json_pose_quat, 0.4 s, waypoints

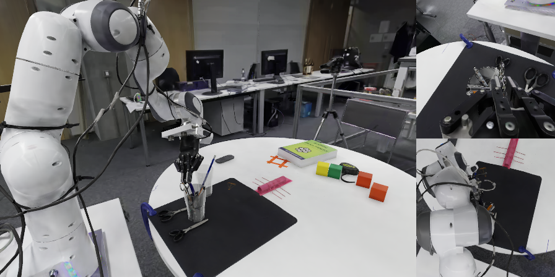R 381 89 143, -42 -64 -65, -57 74 -36, 14. Camera 132 -586 579, 42 83 -37, 89 -46 -3
{"arm": {"position": [0.381, 0.089, 0.143], "rotation": [0.309, 0.227, -0.880, 0.282], "gripper": 0.014}}

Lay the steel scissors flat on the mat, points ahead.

{"arm": {"position": [0.378, 0.088, 0.142], "rotation": [0.298, 0.231, -0.883, 0.280], "gripper": 0.015}}
